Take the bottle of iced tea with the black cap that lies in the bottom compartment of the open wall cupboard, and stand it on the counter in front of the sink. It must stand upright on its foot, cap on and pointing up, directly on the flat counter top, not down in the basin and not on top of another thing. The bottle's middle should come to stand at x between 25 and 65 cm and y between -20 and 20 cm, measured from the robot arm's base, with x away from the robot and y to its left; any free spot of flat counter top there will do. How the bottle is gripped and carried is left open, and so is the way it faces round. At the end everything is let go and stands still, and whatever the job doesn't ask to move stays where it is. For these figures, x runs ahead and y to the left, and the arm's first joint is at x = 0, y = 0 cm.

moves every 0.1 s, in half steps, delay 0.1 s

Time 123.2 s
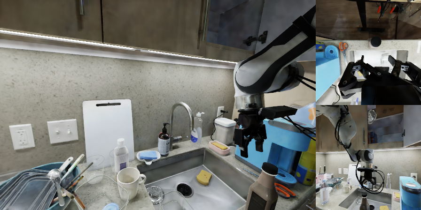C512 R590572353510597479409501458089e612447267

hold
hold
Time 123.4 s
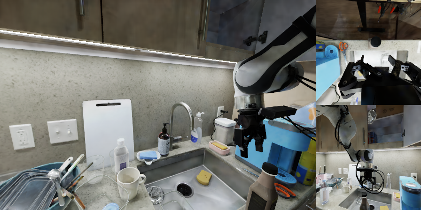C512 R590572353510597479409501458089e612447267

hold
hold
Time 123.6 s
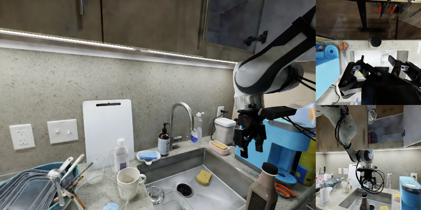C512 R590572353511597479409501458089e611447267

hold
hold
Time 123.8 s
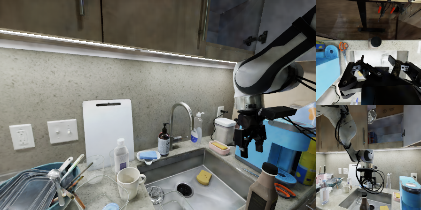C512 R590572353511597479409501458089e611447267

hold
hold
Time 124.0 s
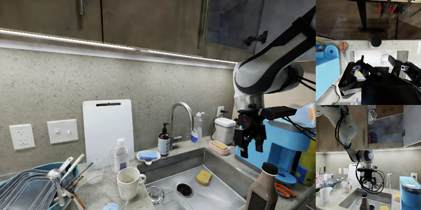C512 R590572353511597479409501458089e611447267

hold
hold
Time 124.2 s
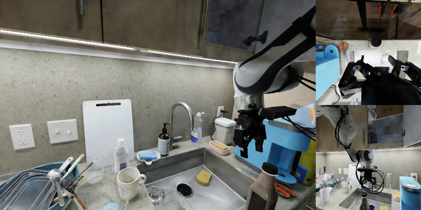C512 R590572353511597479409501458089e611447267

hold
hold
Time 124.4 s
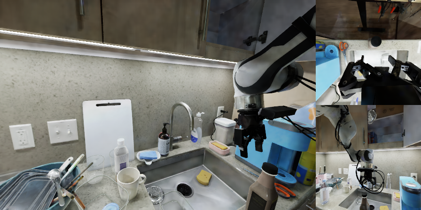C512 R590572353511597479409501458089e611447267

done
